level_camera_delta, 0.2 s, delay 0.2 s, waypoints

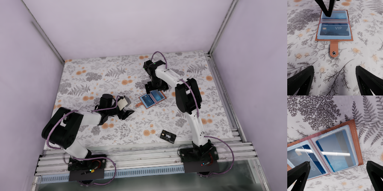R 68 864 519, 7 100 0, 98 -7 20, 92. L -105 871 413, 72 55 42, 51 -2 -86, 70. Camera 912, -2 87 50, 100 2 0

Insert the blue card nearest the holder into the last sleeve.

R501502498497461507501 L500500501500500501499
